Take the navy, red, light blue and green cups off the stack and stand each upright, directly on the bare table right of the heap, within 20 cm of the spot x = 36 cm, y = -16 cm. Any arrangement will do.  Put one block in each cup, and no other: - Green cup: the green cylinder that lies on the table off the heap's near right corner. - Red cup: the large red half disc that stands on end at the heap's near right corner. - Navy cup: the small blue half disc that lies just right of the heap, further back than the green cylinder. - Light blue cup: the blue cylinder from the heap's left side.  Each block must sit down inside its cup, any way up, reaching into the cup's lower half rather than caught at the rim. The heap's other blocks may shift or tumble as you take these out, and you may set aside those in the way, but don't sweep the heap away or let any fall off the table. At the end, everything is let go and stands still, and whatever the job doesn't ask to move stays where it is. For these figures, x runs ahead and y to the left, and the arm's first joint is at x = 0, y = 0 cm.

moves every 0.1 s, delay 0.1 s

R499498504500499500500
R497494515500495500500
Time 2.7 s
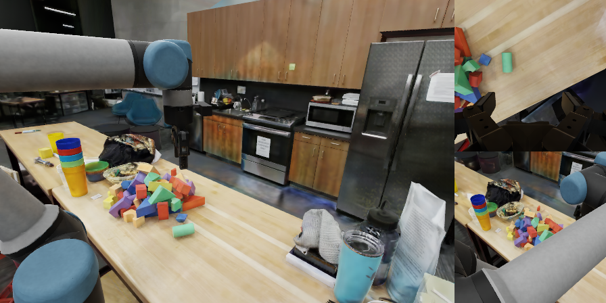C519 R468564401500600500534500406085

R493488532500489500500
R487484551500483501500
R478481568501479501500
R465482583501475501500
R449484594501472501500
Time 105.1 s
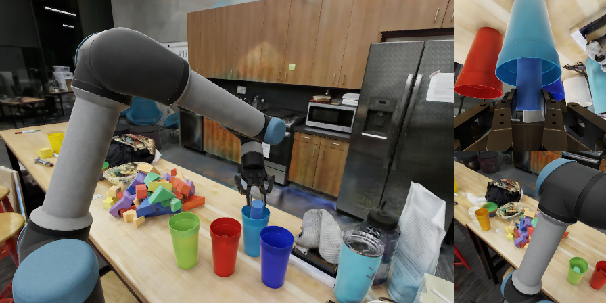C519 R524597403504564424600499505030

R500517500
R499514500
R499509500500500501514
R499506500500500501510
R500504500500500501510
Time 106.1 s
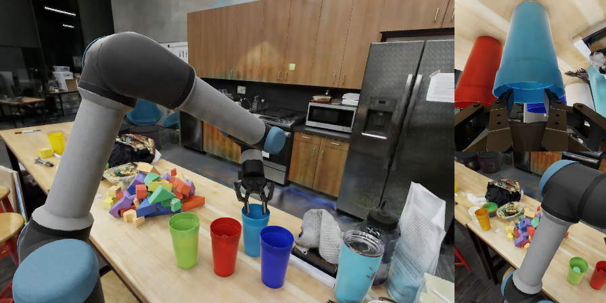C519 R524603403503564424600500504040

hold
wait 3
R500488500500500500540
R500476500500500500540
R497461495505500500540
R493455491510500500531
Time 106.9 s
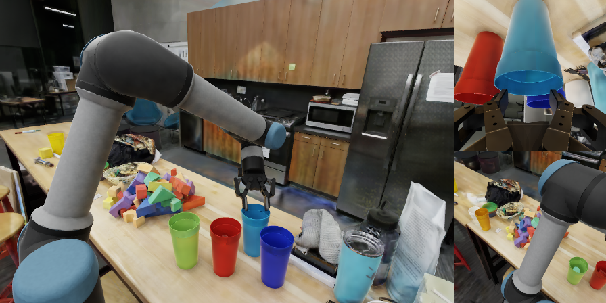C519 R524598403503565424600500504061

R489457484517500501518
R487463482520499501505
R485468480523499501500
R485467480523500500500
R485467480522500501500
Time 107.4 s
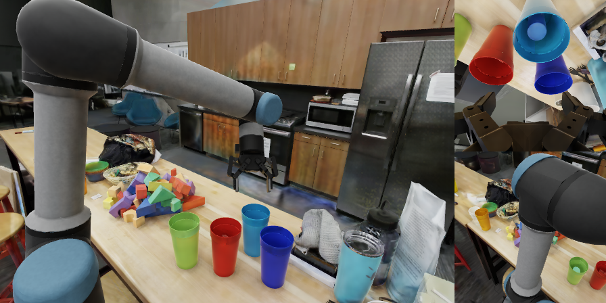C519 R519582396502583444600500505085

R485467480522500501500
R484468480522500501500
R485468480522500500500
R485468480522500500500
R485468481522500500500
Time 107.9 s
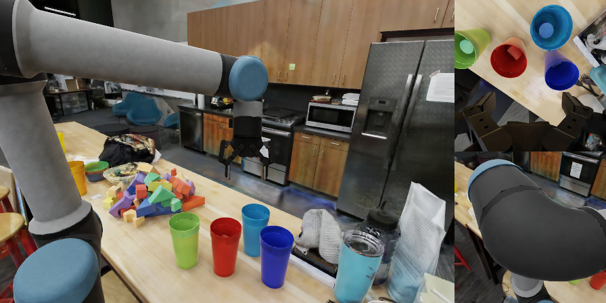C519 R513569388501596472600501504085

R486473483519500501500
R488477486516500501500
R493487492509499501500
R496494496504500500500
R498500499
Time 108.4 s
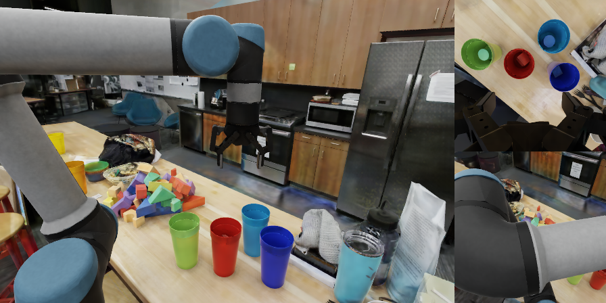C519 R509558381500600500600500504085

hold
hold
hold
hold
hold
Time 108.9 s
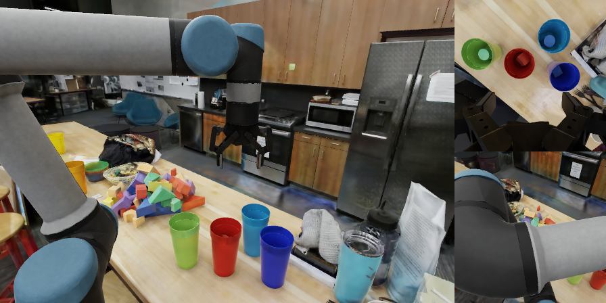C519 R508558381500600500600500504085

hold
hold
hold
hold
hold
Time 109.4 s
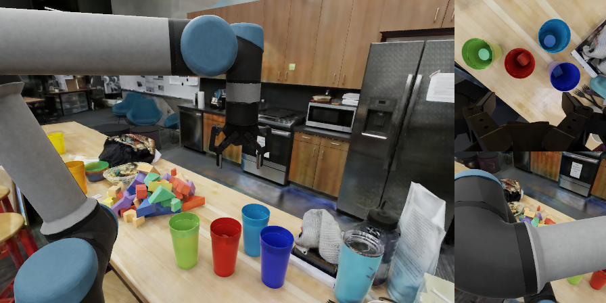C519 R508558381500600500600500504085

hold
hold
hold
hold
hold
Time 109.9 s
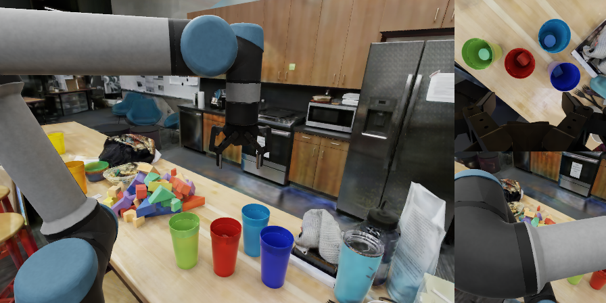C519 R508558381500600500600500504085

done
